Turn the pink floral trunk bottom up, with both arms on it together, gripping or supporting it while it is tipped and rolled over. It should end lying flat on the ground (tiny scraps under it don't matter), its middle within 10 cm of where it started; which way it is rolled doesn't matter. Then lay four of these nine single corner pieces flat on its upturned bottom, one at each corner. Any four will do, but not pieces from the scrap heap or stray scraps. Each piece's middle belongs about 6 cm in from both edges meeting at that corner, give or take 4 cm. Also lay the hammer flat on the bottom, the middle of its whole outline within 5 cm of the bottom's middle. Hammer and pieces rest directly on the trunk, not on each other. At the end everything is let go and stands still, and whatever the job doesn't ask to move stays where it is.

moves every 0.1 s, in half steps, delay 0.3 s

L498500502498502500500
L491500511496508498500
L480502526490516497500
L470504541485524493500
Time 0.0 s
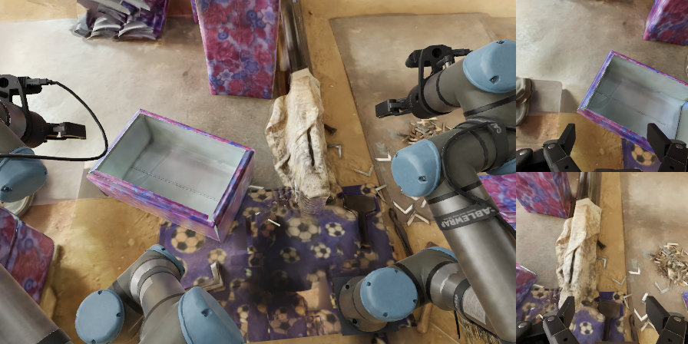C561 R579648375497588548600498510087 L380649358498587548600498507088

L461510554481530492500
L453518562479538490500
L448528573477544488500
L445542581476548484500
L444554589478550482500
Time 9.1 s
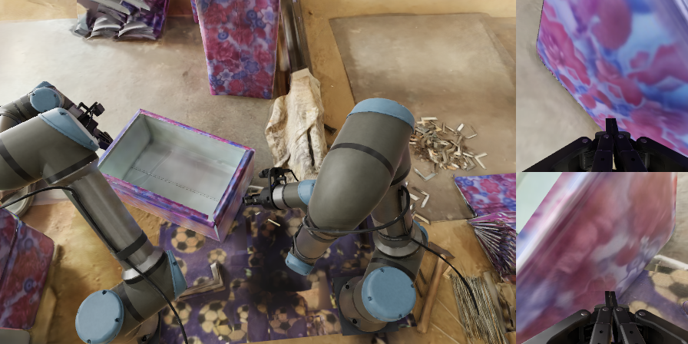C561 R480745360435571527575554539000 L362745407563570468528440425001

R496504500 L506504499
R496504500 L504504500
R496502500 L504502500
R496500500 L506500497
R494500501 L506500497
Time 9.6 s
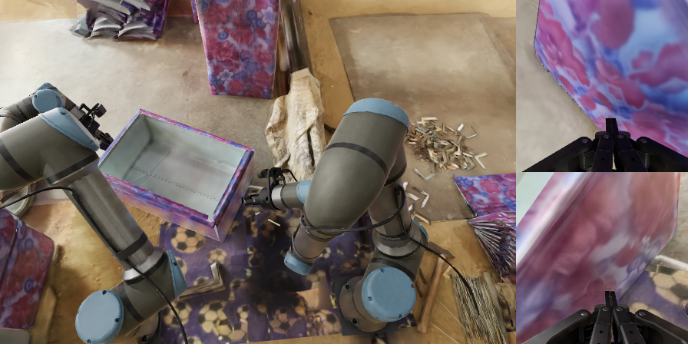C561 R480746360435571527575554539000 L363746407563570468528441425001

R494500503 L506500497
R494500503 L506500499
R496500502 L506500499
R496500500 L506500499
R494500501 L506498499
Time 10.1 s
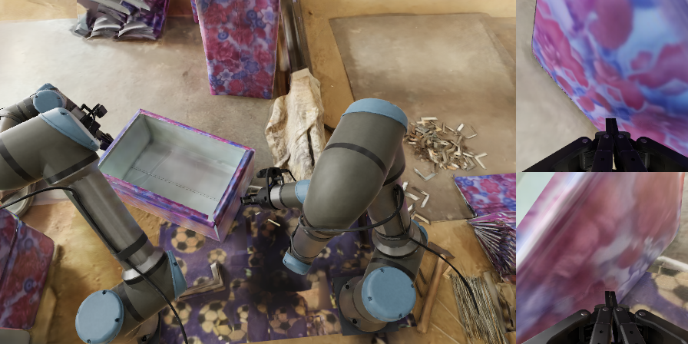C561 R479746360435571527575554539000 L364746406563570468528440425001

R494498503 L506498497
R496498502 L504498500
hold
R498498500
R498498500
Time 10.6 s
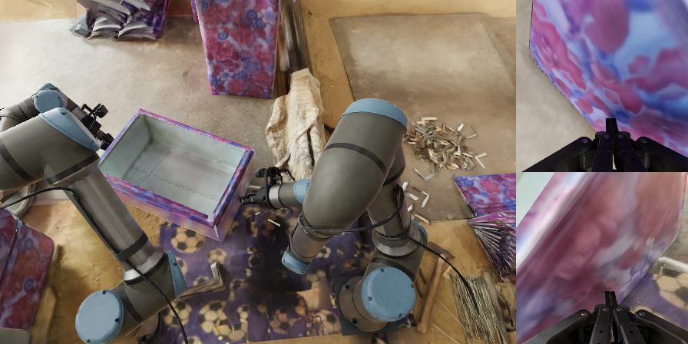C561 R478746361435571527575554539000 L365746406563571468528441424000

R498496500
R498496500
R498498500
R498498500
R498498500
R498498500
R498498500
R498498500
R498498500
R496490500 L504492498
R496482500 L506484497
R494470503 L506474497
R494466503 L508470497
R494462503494506505500 L508468497492492503500
R494462503489512507500 L508466497484486505500
R494462503481520512500 L508466497479478508500
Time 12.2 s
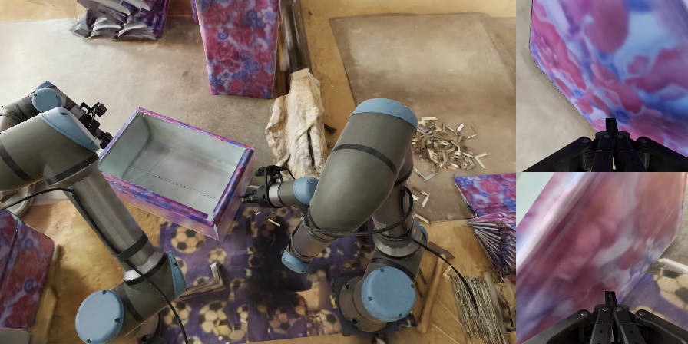C561 R478743361435572526575553539000 L365743406563571468528441424000

R492462503479524512500 L508468497477476508500
R494462501477526512500 L510468497477474510500
R492460501477526512500 L508468499475474510500
R492460501475528512500 L508466499475474510500
R492462503473528512500 L508468499473472510500
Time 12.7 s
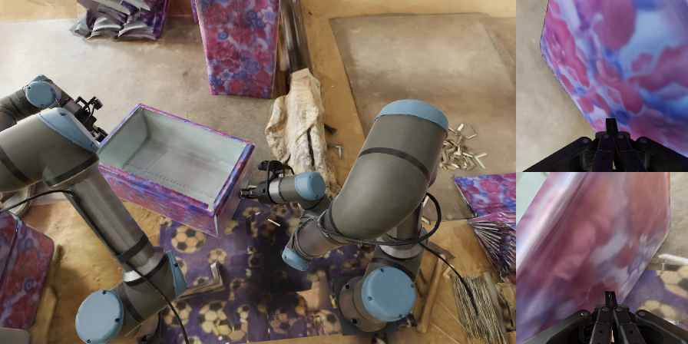C561 R478736361435571526576561522000 L365736406563571468542435437000

R494462503473530512500 L510468497471470513500
R494462503473532514500 L510466497469468513500
R494462503471534515500 L510466499469468515500
R494462501471532515500 L508466499469468513500
R494462501469532515500 L508468499469468515500
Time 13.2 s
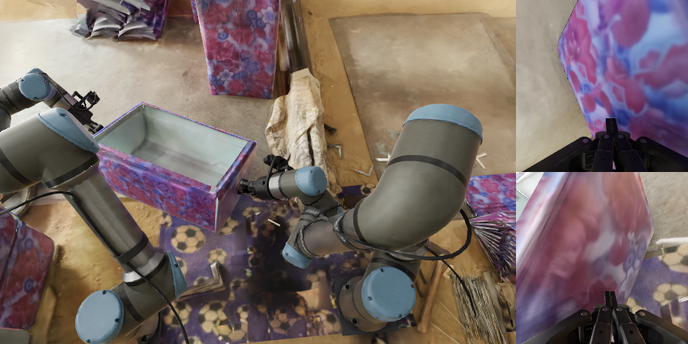C561 R478729361435572526572569491000 L365729406563571469560429463000

R496462500471532515500 L506468499471468513500
R496462502469532515500 L506468499471468513500
R496460502471532515500 L506466499469468513500
R496460502471532515500 L508466499469468513500
R496462500471534515500 L508466497469468513500
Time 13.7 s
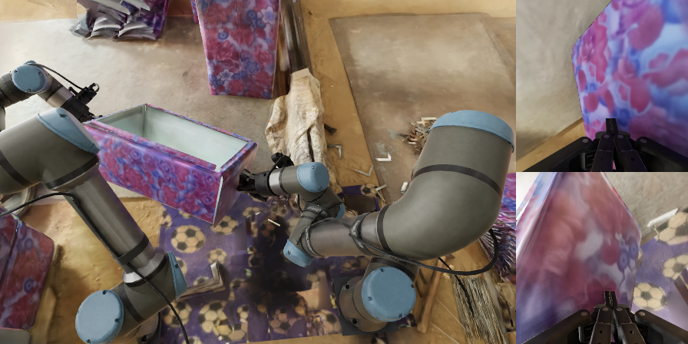C561 R478722361435571526558569456000 L365722406563571469574433497000

R498462500471534513500 L510466497469468513500
R498462498469532515500 L510466497469466513500
R500462498471532515500 L510468497469468513500
R500468496471532515500 L512472495469468513500
R502478496471534513500 L512482495469468513500
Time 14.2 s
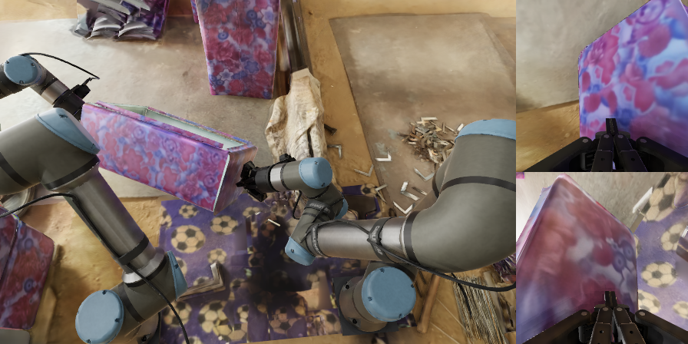C561 R478715361435572526536559428000 L365715406563571468577445532000

R502488496471532513500 L513492493469468515500
R502494496469532515500 L515496493469468515500
R503496494471532515500 L515496493469468513500
R503496494469532515500 L517496492471468513500
R505496493471534513500 L519496492471466513500
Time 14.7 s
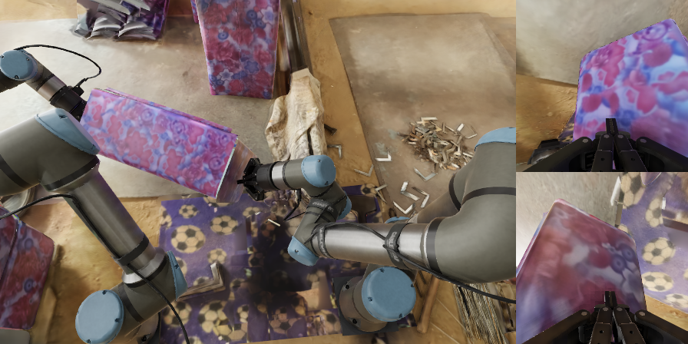C561 R479711360435572526509542410000 L366711405563571468570465562000

R505496493469532513500 L519498492469466515500
R505494493471532515500 L519498490469466513500
R505496493471532515500 L519498490469468513500
R505494493471534515500 L521496490471468513500
R505496493471534513500 L519496492469468513500
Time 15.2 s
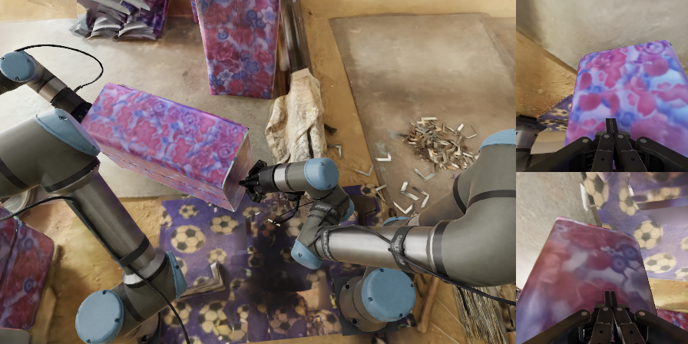C561 R481712359435572526481518403000 L368710404563571469553490584000

R507496493469532513500 L519496492469468513500
R507498491469532513500 L519498492469468513500
R509496491469532515500 L519498490469468513500
R509496491471532515500 L519498490469468513500
R507496491471532515500 L519496490469468513500
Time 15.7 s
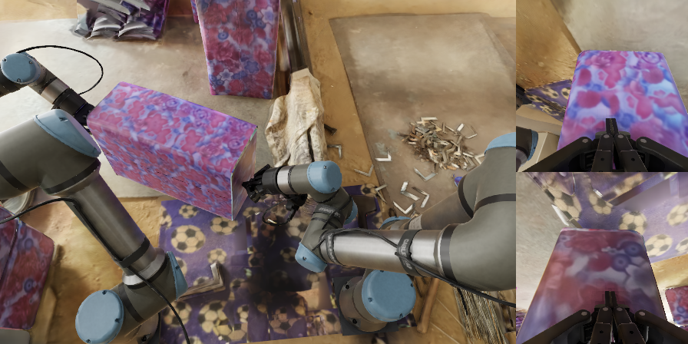C561 R483712357435571526455492411000 L370710402563571468529516594000

R507496491471534513500 L517496490469468513500
R505496493471534513500 L517496492471468515500
R505496493471532513500 L519498492469468515500
R505496493469532515500 L519496492471466515500
R505496491469532515500 L519496492469466513500
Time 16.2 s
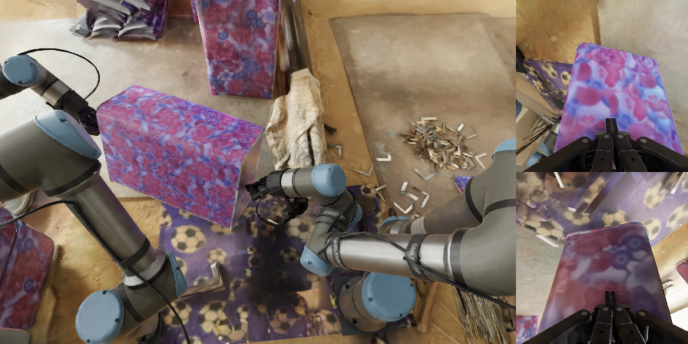C561 R486712355435571526436467430000 L372710400563571468501540591000

R505496493469534515500 L519496490469466513500
R503496494471532513500 L517498490469468513500
R504496496471532513500 L517498490471468513500
R502494496471532515500 L517498492471468513500
R502496496469534515500 L517498492469468513500
